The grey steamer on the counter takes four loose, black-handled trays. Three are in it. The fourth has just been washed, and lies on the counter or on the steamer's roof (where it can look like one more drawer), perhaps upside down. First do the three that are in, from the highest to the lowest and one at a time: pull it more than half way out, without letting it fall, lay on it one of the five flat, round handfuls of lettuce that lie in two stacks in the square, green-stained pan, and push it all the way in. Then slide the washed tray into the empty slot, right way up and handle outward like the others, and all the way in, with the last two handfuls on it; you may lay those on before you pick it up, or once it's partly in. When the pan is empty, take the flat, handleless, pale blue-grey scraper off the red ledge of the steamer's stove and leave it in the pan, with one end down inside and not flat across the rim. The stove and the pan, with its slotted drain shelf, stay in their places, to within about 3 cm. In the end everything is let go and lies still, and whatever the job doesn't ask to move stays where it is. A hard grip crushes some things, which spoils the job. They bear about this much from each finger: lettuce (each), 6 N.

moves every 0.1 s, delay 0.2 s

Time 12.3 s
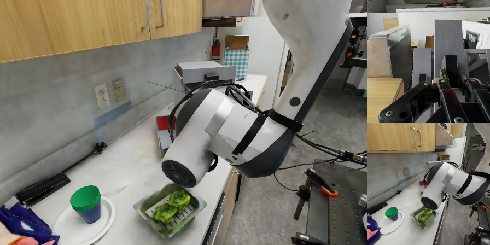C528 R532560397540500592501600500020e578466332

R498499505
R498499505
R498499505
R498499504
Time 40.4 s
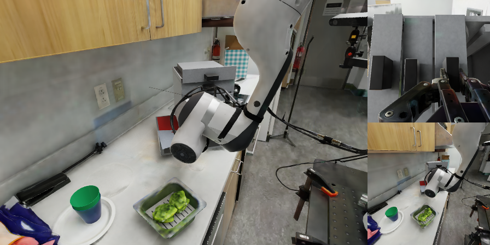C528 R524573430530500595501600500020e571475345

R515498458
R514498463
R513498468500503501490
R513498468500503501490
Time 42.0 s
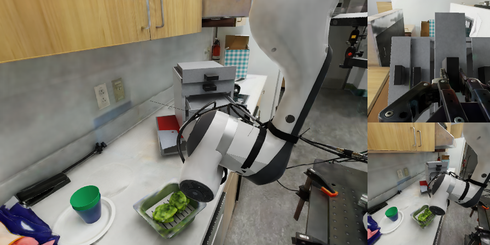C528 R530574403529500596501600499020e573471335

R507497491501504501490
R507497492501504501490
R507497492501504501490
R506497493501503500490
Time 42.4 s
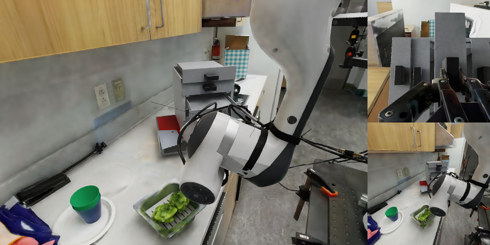C528 R530574402529500596501600499020e572471334

R503497496
R501497499
R500497501
R499498502
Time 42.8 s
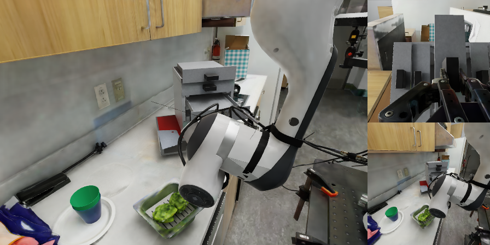C528 R532573399531500595500600500020e572471334

R499498502
R499498502
R499499502
R498499502
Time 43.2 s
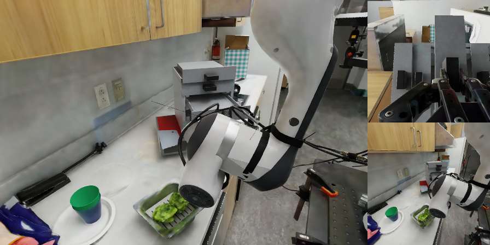C528 R532573399532500595500600500020e572471334

R498499502
R498500502
R498500502
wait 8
R499501500499500500540
R499501500499500500540
R488500491499502503540
R477500481499504505540
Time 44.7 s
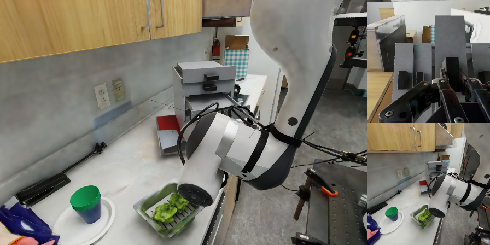C528 R532573400532499595500600501025e572471334

R468500472498506507529
R469507467497511511517
R471515468496514515500
R477521473496517518500
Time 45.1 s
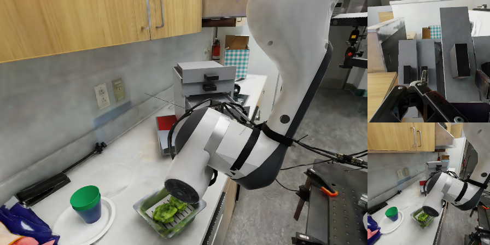C528 R526570397535502594494600501070e572472333

R481524478497518520500
R483526480497519520500
R484526479497519521500
R484526478497519521500
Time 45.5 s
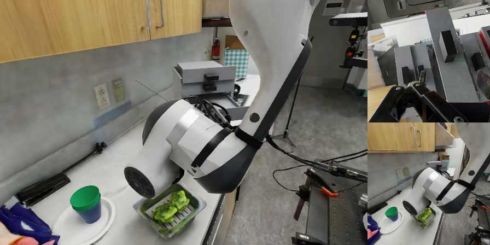C528 R519571391546512588477597499072e568475332

R484525478497519521500
R485525478497519521500
R485525478497520521500
R485527478497520522500
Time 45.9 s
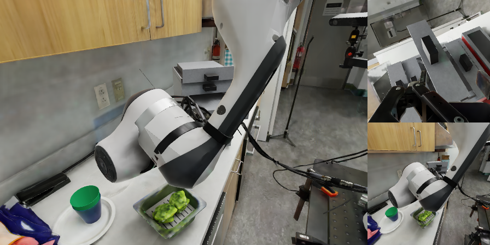C528 R514575386557525579458591502072e564479333

R485528479497520522500
R484529479496519523500
R484530479496519523500
R484530479496519523500
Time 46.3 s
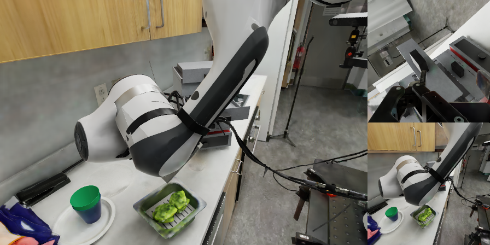C528 R511578381563538567441580510072e563481334

R484529478496519523500
R484529477496519522500
R485528476495519522500
R485527475495519523500
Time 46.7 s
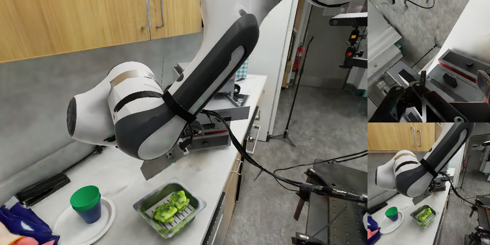C528 R506584377563555554426564520072e563481337

R486526475496519523500
R488523475496519523500
R490521474496519523500
R493521473496519522500
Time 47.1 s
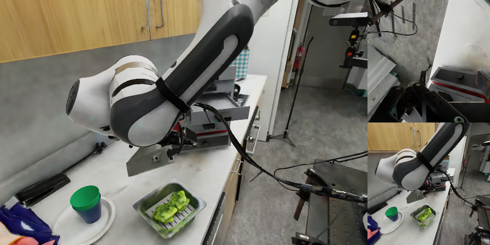C528 R501591373558570541419549532072e564480339

R496520473496519522500
R497521473496519522500
R498521473496520522500
R498522472496520522500
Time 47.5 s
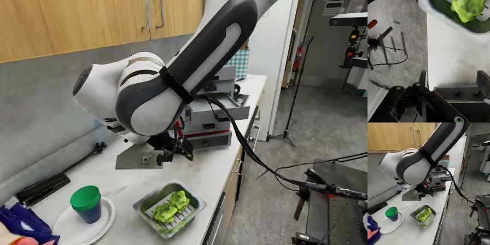C528 R497596369549581531416534543072e567478341

R498523472496520522500
R498525471497519521500
R499525472497518519500
R501520475497515516500
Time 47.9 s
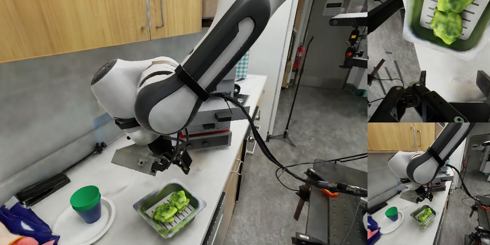C528 R493602364535591522419517556072e571475342

R502518478497513513500
R502514481497511510500
R502512483497510509500
R501510485497509507500
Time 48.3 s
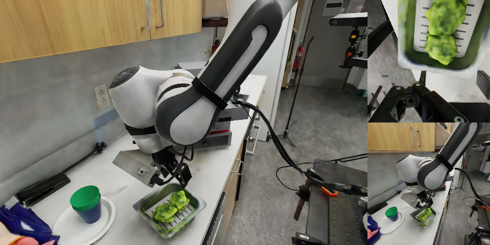C528 R492609359523596517424506565072e573473342

R502509486497508507500
R502509487497508506500
R502510488498508506500
R502510488498508506500
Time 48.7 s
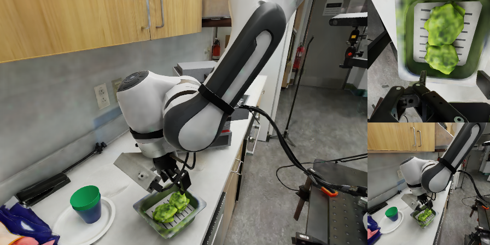C528 R491612357518597515427503569072e573473342

R502507490498507505500
R503505491498505503500
R503503492498505502500
R503503493498504502500
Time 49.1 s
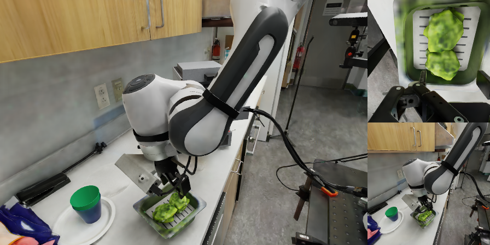C528 R490614356514598514430500571072e573473342

R503502493498504502500
R503502493498504502500
R503502494499504502500
R503501496
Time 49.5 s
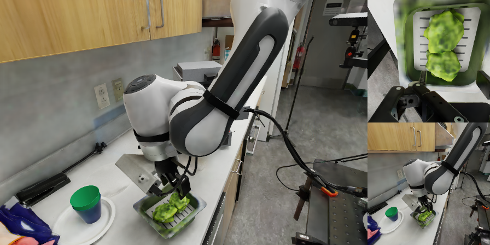C528 R490614355514598513430500572072e573473342

R503499498
R502498499
R500497500
hold
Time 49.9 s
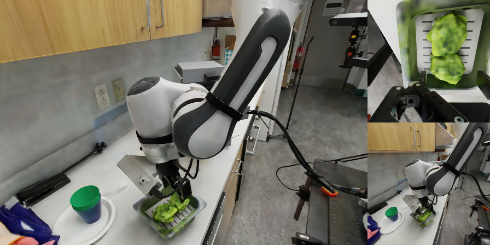C528 R491615354513599511433500574072e573473342

hold
hold
hold
hold
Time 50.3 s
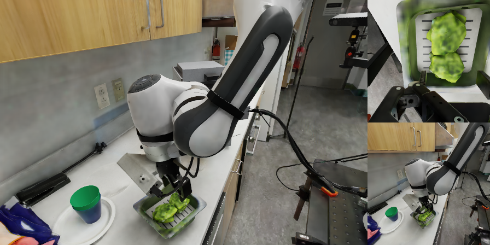C528 R491614354512599512433500574072e574472342

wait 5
R501509500
R502517501
R502522502
R500525502
R499524503
R497518502
R496515503
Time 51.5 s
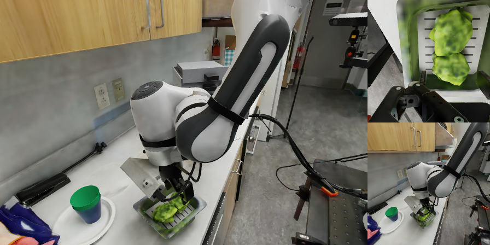C528 R493618354513598511433501574072e572473342

R495512503
R495512504
R495514504
R495515505
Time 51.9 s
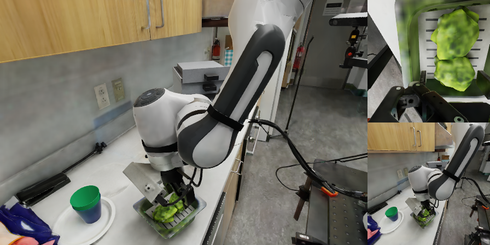C528 R494622354514599510433502575072e571475343

R495513504e490508497
R495510504e491507496
R494507503
R494505501
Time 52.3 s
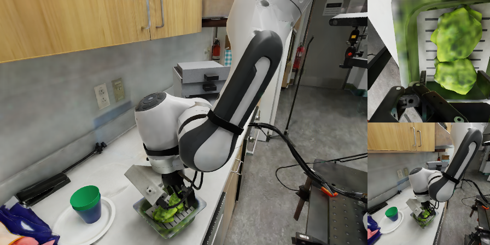C528 R494624354513599510433501575072e569476343

R494504501
R494504501
R495504501
R496504501
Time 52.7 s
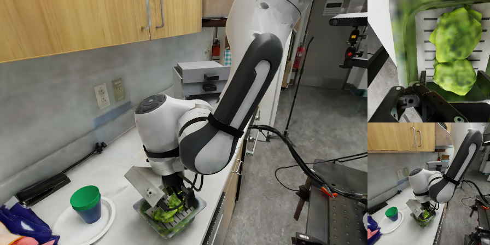C528 R494625355513598512433500574072e569477342

R496503501
R497502501
R498501501
hold
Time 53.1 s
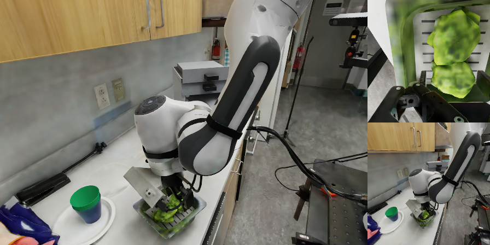C528 R493626355513599511433500574072e568477342

hold
hold
R501499501
R501499501
R501499501
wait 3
R501499500500500499478
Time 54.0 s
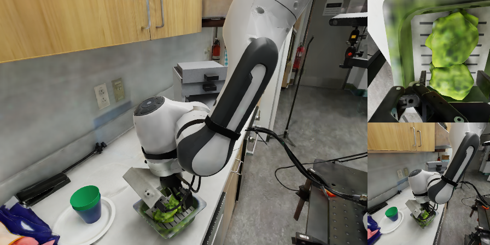C528 R492626355513599512433500574072e568478342

R501498500500500499478
R501498500500500499479
R501498500
R500485498
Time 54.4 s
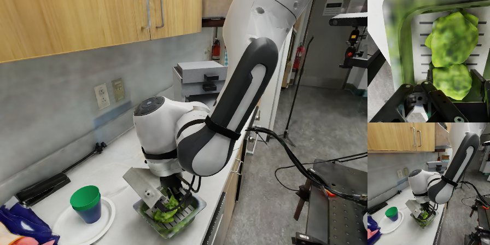C528 R492626355513599512433500574053e568478342

R498472496
R497458496
R497449495
R501444501
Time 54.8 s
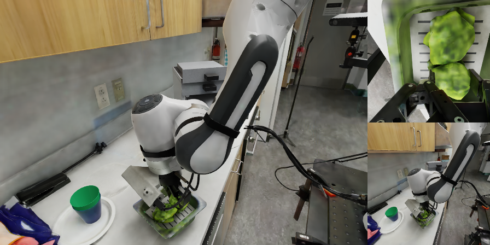C528 R492623356513598513433499574051e569477341

R506444508
R508460508497500500500
R509477504496500500500
R509492497496500500500
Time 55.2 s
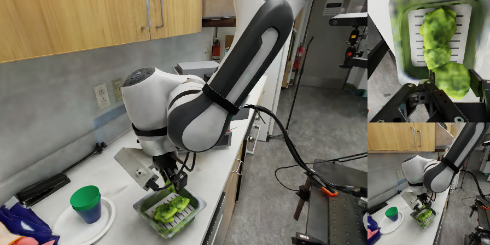C528 R490606358513598515433498574051e575470339

R509500493495500500500
R508502491495500500500
R507501492496500500500
R505499495497499501500
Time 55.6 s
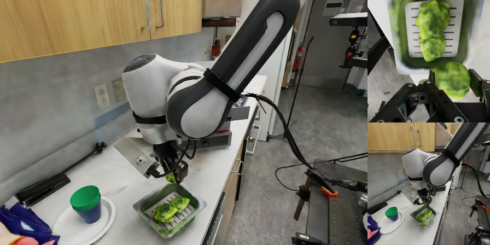C528 R491604359513598515433498574051e577468339

R503498497
R501497499
R500497500
hold
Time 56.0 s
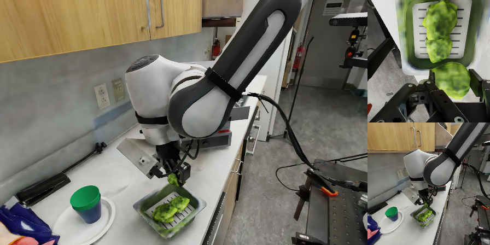C528 R492605358514598512432500574051e578468339

hold
hold
hold
hold
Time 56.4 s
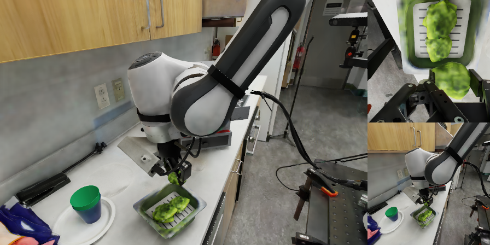C528 R492604358513599512432500574051e579467339

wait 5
R502482511500494497500
R504463522501488495500
R507444532501483493500
R509431537501481492500
R510427537501480492500
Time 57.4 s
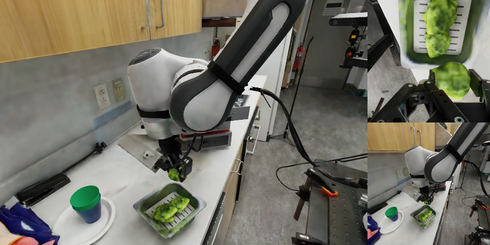C528 R493598362514598513425502566051e582465339

R510428536501480492500
R510431535501480492500
R510434535501480491500
R512441539501479491500
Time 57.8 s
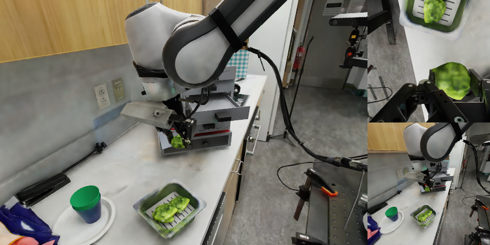C528 R495580373517597518414506551051e589461337

R514446545502478491500
R516461549503479491500
R518473552504480491500
R518482548504483492500
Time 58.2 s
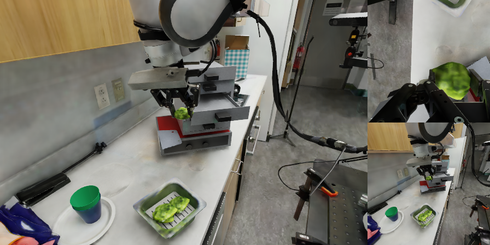C528 R498563383519596521405512530051e594458335

R519490548504485492500
R520493549504485492500
R520495550504485493500
R525501545504486494500
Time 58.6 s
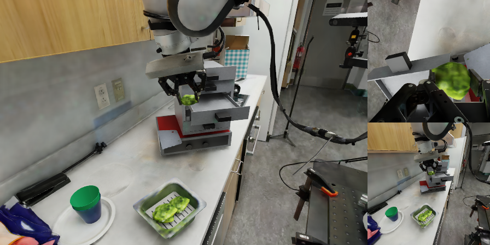C528 R505558397521594526402519511051e597457337

R530508540504487495500
R534513533504489496500
R527509522504492497500
R525511515504494498500
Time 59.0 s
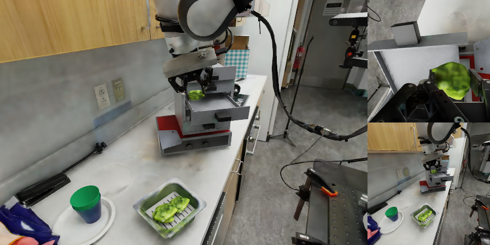C528 R510560408522593529403523499051e598457338

R521511510504496498500
R520512509504497498500
R518512510504497498500
R514506510504498499500
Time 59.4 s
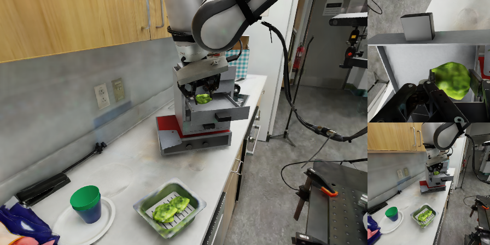C528 R517566411522593531403525494051e600456338

R510505509503498499500
R508503509503498500500
R506504509504499500500
R506505509504499499500
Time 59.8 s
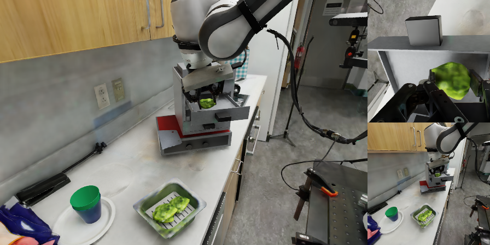C528 R520569412523592531404526493051e600456339

R506505509504499499500
R505506509504499499500
R503505509504500500500
R502503509504500500500
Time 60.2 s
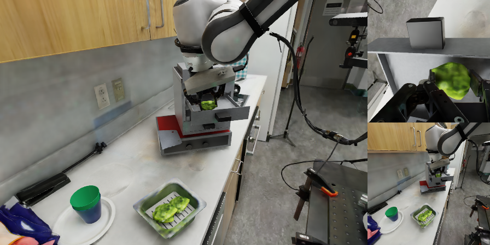C528 R521571412522592531404526492051e600456339

R502501509504500500500
R501500510504501500500
R501499510504501500500
R501499510504501500500
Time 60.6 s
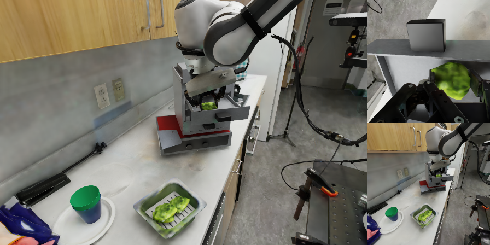C528 R521573412522592531404526491051e600456339

R501500508503501500500
R500501504
R499501502
R499502500
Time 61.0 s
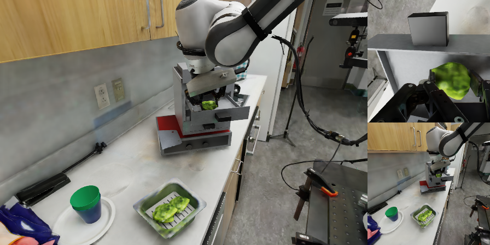C528 R522572414522592534404526492051e601456339

R499502500
R499502499
R499501499
hold
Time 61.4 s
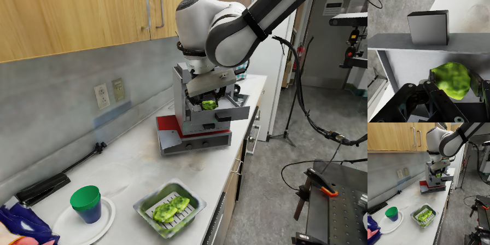C528 R522572414522591534404526493051e600456339

hold
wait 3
R499499500500500500518
R499499500500500500518
R500483498503497493517
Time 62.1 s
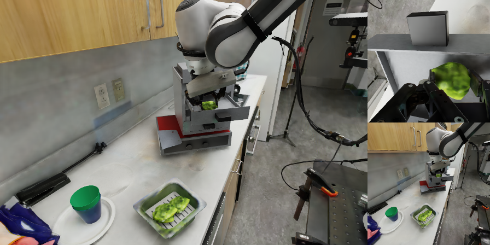C528 R522573414522591534404526493051e600456339

R501468495505494487500
R500461488507491482500
R498460482507490479500
R497469475507489478500
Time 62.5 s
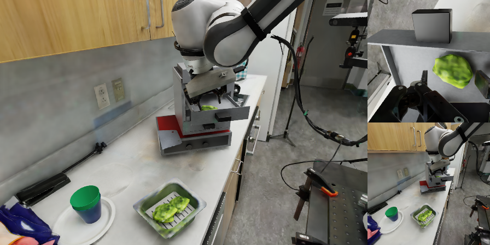C528 R522569414527589538406532491069e600456338

R497479472507488477500
R496487470507488477500
R494493470506488476500
R493496471506489476500
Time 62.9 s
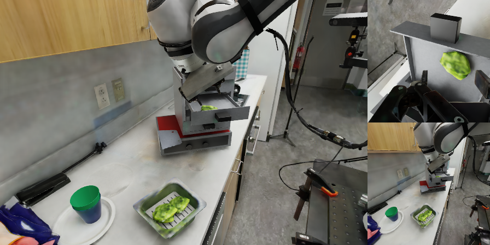C528 R521560406539578550416552486069e597457335

R492497472506489476500
R493501475507489476500
R494505478507490476500
R497515484506490476500
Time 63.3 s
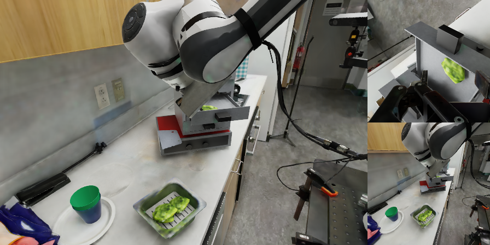C528 R519559397548563562431570482069e591459334

R498523489506490475500
R500531494506490475500
R501536496506490474500
R502539497506491474500
